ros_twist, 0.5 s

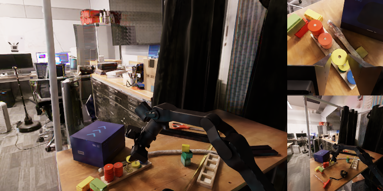R 560 65 70, 42 40 -82, 69 -72 0, 33. Camera 51 462 506, 71 -65 -27, -68 -73 -2

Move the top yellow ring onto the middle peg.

twist: {linear: {x: 0.003, y: 0.017, z: -0.001}, angular: {x: 0.00, y: 0.00, z: 0.00}}
gripper: {position: 0.027}
